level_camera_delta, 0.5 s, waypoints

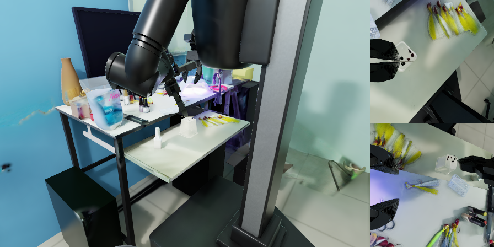R 27 256 1133, -20 90 -38, -89 0 46, 49. L 4 350 891, 42 91 4, 10 0 -100, 1. Camera 356, 0 40 91, 100 0 0

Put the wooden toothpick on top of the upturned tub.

R500500500500500500501 L504506514500500500499
